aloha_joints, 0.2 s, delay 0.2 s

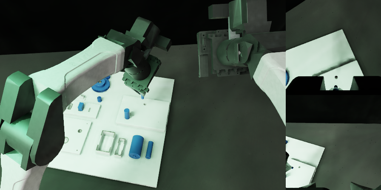R joints 0 72 71 -43 -1 1, 330 -248 215, 72 1 -69, 0 -100 -2, 70. L joints -40 124 110 -47 0 0, 385 -70 91, 37 -31 -87, -64 -77 0, 10. Camera -121 -8 717, 62 -8 -78, -13 -99 0
[-0.696, 2.172, 1.925, -0.818, -0.003, 0.002, 0.13, -0.002, 1.261, 1.242, -0.748, -0.017, 0.012, 0.94]

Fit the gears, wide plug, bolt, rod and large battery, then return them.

[-0.603, 1.869, 1.588, -0.755, -0.014, -0.029, 0.00, -0.002, 1.261, 1.242, -0.748, -0.017, 0.012, 0.94]
